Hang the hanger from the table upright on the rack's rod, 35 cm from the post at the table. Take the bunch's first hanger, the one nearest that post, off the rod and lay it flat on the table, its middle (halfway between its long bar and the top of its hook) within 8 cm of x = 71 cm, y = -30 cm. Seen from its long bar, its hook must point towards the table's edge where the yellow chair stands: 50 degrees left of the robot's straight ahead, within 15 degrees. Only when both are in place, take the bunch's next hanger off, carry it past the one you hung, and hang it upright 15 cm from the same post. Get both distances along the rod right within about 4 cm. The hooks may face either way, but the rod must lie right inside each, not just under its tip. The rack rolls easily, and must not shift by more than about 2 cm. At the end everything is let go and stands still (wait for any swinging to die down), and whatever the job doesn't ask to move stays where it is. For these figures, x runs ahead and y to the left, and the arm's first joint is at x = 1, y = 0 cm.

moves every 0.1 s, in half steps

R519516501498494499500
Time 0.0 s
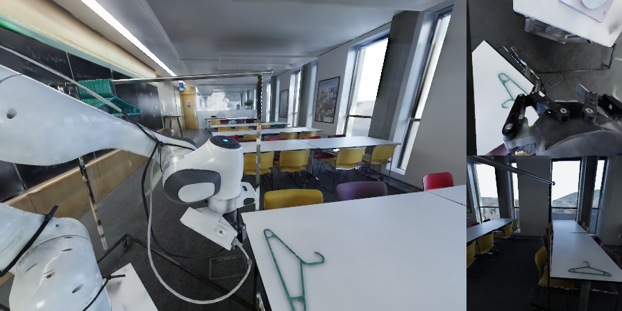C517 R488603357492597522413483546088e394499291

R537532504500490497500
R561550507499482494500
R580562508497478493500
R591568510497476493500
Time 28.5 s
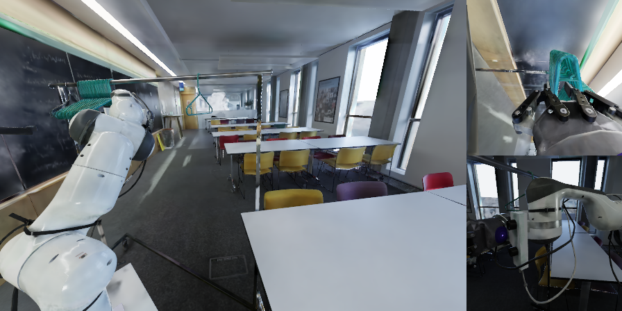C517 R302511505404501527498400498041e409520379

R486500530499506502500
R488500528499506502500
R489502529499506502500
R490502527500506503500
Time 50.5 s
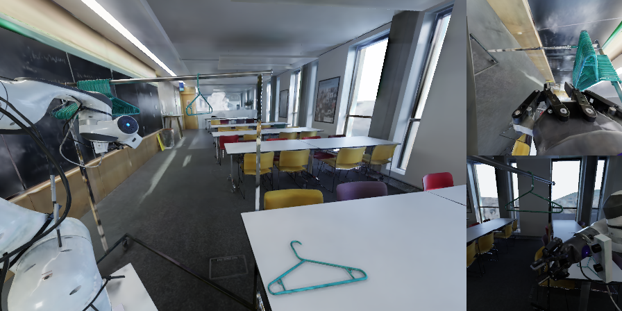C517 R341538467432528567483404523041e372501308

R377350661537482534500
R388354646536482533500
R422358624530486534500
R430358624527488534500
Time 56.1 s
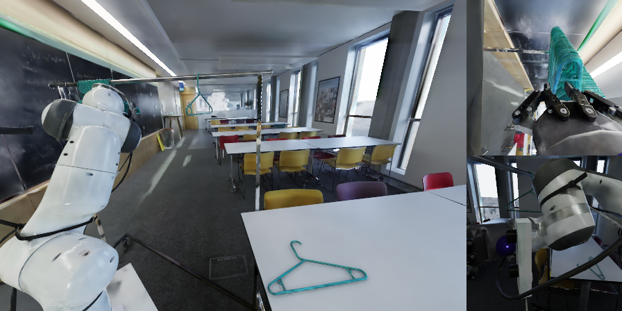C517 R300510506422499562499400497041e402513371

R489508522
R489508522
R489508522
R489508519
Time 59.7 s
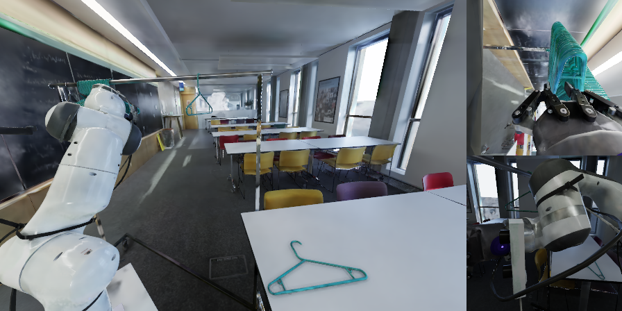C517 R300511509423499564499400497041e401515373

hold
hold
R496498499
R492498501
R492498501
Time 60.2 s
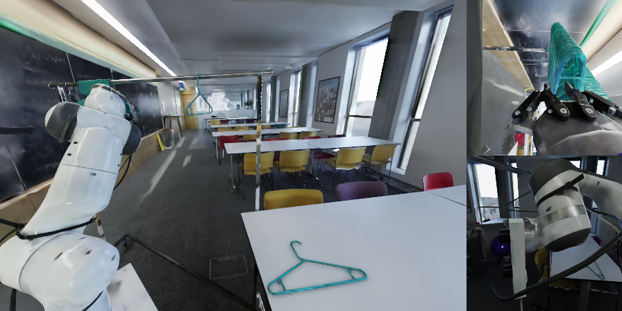C517 R300511509423499563500400498041e401515373

R493498503
R493500503
R493500503
R493500503
R493500503
R495500504
R496500502
R496500502
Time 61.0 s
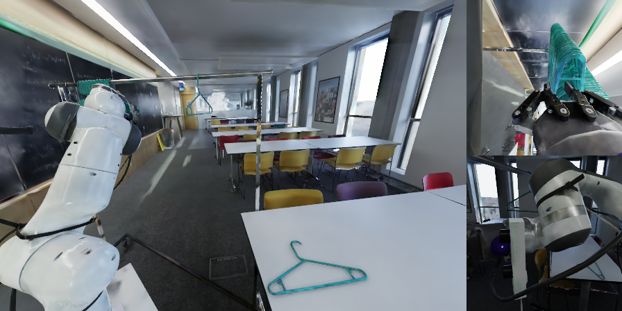C517 R300510508422499563500400498041e401515373

R498500503
R499500504
R501500506
R501500506
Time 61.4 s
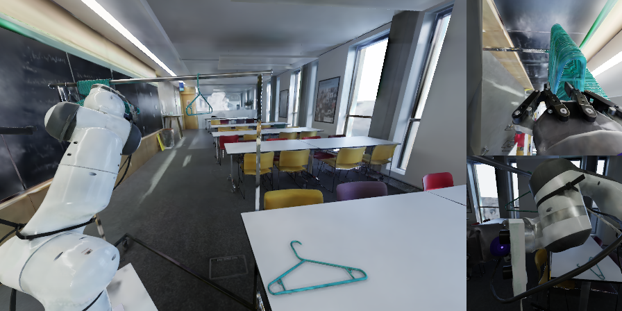C517 R299511508422499563500400498041e401515373

R501500506
R499498504
R499498504
hold
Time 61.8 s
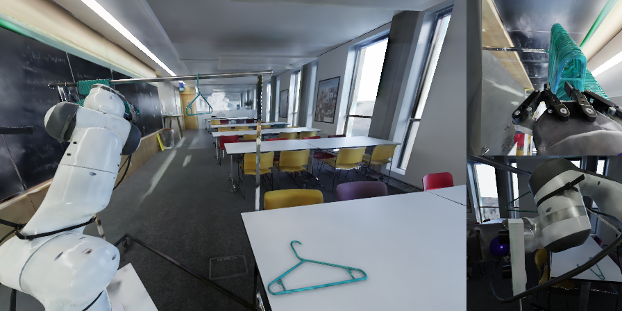C517 R299510509422499563500400498041e401515373

hold
hold
hold
hold
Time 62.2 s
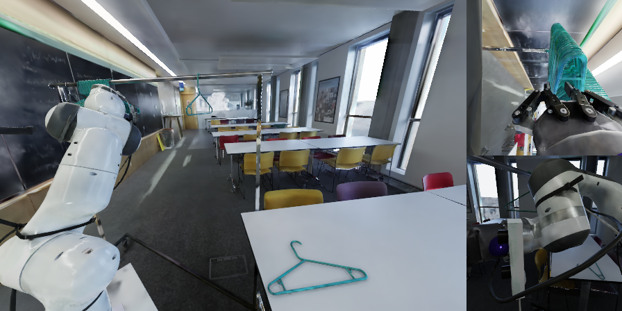C517 R299511509422499563500400498041e401515373

hold
hold
hold
R501498498502502501460
R501498498502502501460
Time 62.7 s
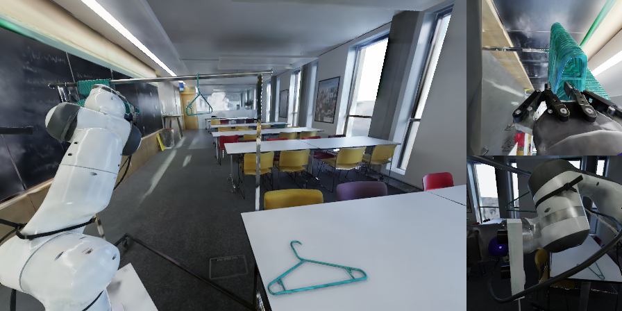C517 R299511509422499563500400498033e401515373

R501498498502502501462
R501498498502502501472
R501498498500502500482
R503500500500502500491
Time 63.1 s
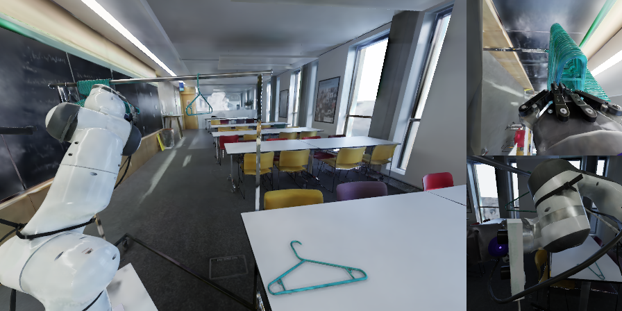C517 R299510509422498563501400498009e401515373

R510496500501502498491
R516494499501502498492
R531486495
R546476491
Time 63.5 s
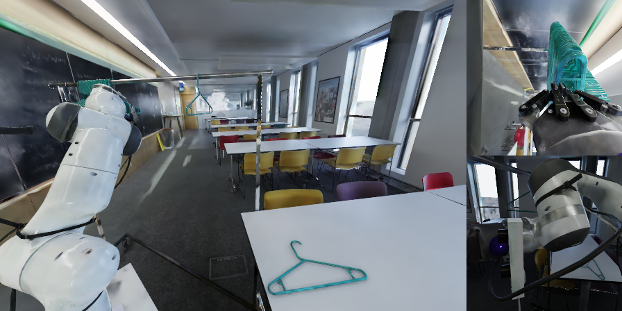C517 R301510510423498564501400497009e402515373

R563464483498500499492
R574456471496498499492
R579452460493496500492
R582454453490496498492
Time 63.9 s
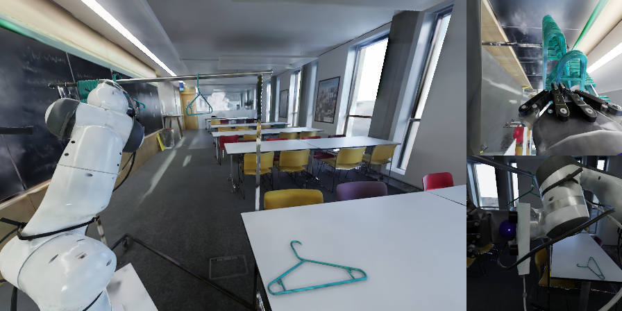C517 R311502510424495565503400496009e405511369

R572466453488496496492
R561478455487496494492
R538498460487496494492
R520510468490496493492
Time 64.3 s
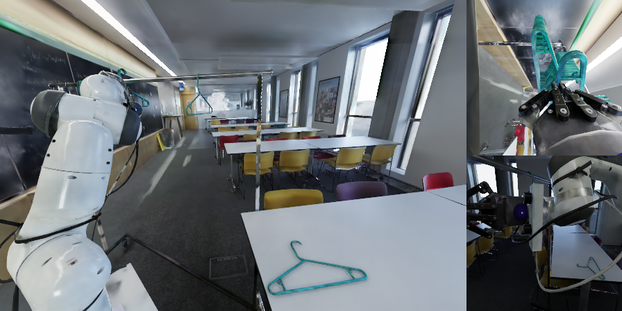C517 R319496507424496565504400498009e408506362

R507518473490496493492
R503520478492496494492
R504516481493496495491
R505512482493496495492
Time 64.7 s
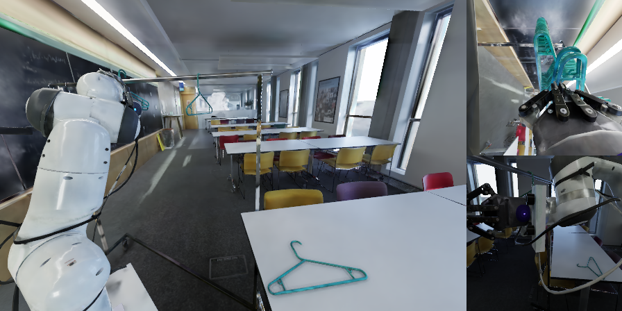C517 R319497505424497565503400499009e408505360

R506508485493496495492
R505506489494498498492
R502506494
R500504497
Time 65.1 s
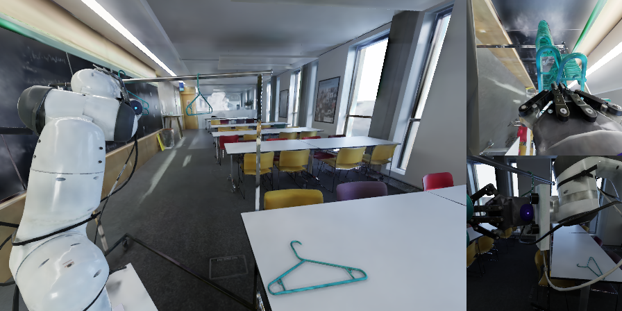C517 R320498504423500564501400501009e407503358

hold
hold
R499498504
R499498504
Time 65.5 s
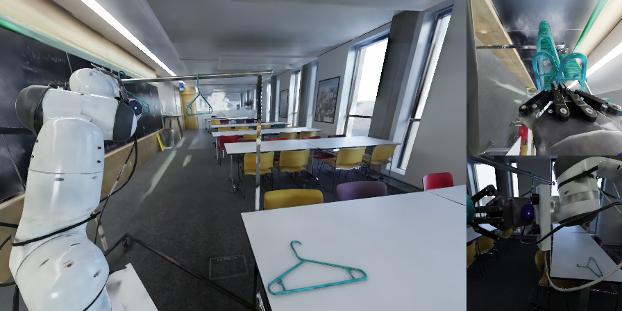C517 R320498503423501564501400502009e407503357

R498498503
R498498503
R498498503
R498498503
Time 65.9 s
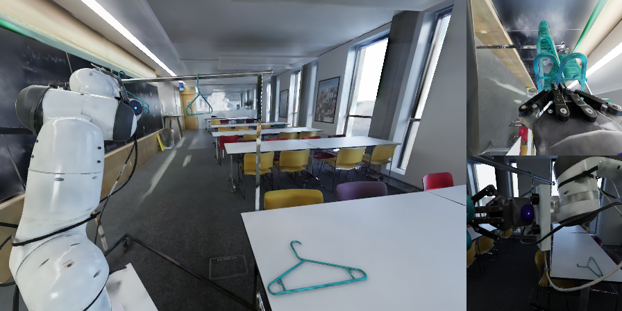C517 R320498503423501564501400502009e407503357

R498498503
R498498503
R498498503
R498496503
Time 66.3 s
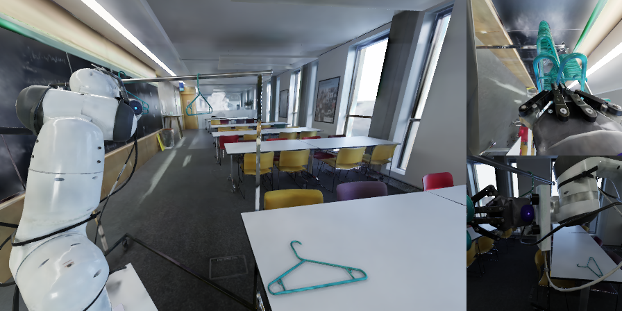C517 R320498503423501564501400502009e407503357

R498496503
R498496503
R496496502
R496496502
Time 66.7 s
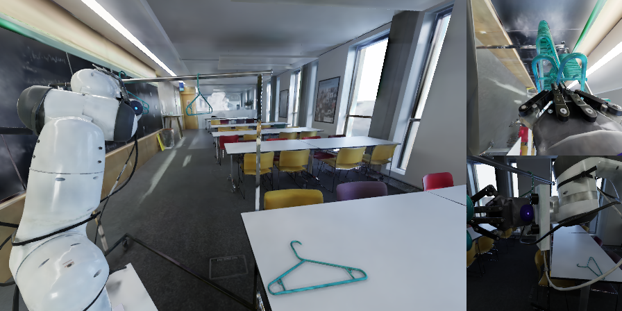C517 R320498504423500564502400502009e407503358

R497498500
hold
hold
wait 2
R499506502
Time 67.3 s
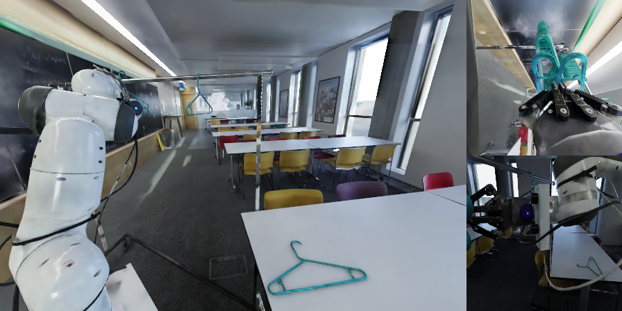C517 R320498504423500563502400502009e408504358

R499512502
R498522503503500500492
R497530505
R497538505502498501492
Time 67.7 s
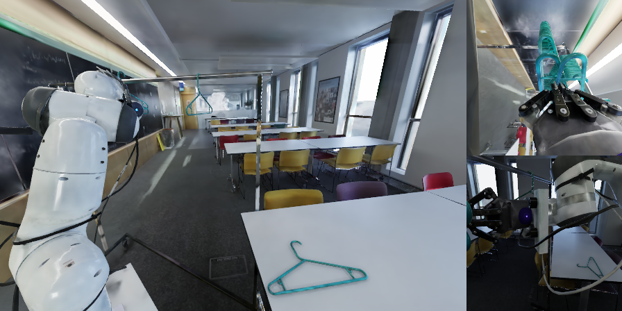C517 R319500504422500563501400501009e408504359

R497542505503498502492
R492542504
R487538501
R478530499
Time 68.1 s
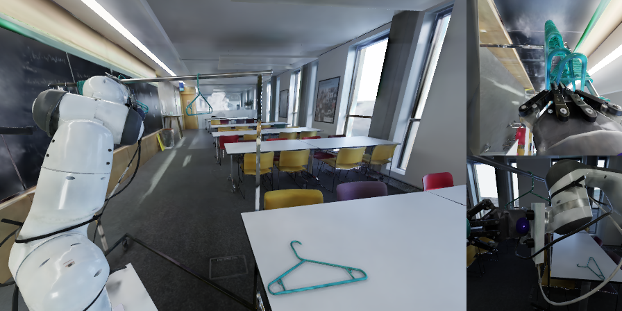C517 R318506506422499562501400499009e409506362

R471522499
R466512500
R462504505
R461502510
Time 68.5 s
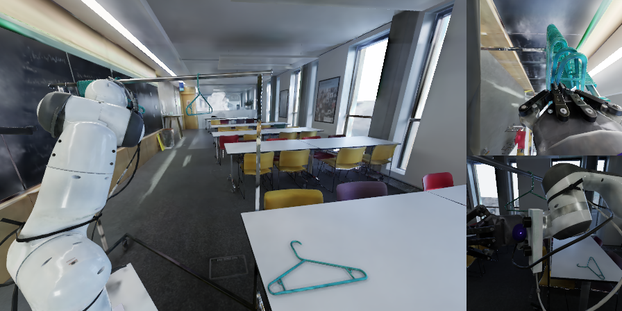C517 R313508505420498560501400499009e408508365

R459502513
R461504514
R464504516
R477504515
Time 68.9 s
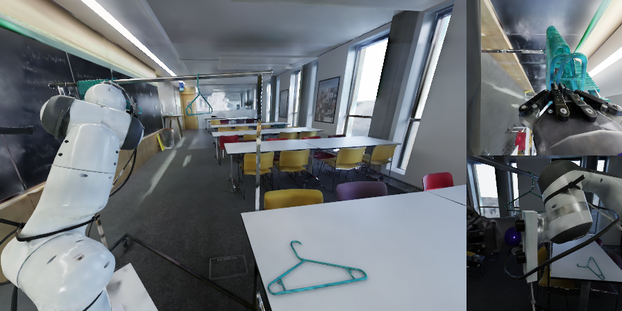C517 R306508506420498561502400499009e406510368

R480502515
R482502515
R488500514
R488502511
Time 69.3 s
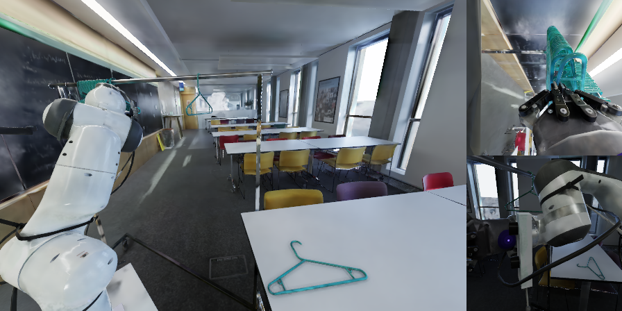C517 R303508507421497561502400499009e404512370

R488502511
R491500509
R491500509
R491500509
